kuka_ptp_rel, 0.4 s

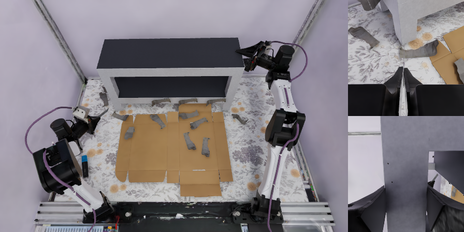R joints -12 142 130 12 -66 90, 614 -262 305, 59 81 1, 0 1 -100, 50. L joints 30 101 41 41 55 18, 413 395 115, 87 -44 -20, -46 -89 -4, 2. Camera -113 9 977, 52 2 -85, 0 -100 -2

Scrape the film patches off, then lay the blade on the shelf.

R: GRIP(8.3)
L: PTP_REL {A1 -1.31, A2 5.11, A3 -1.22, A4 12.45, A5 -3.69, A6 -9.65}
L: GRIP(0.0)
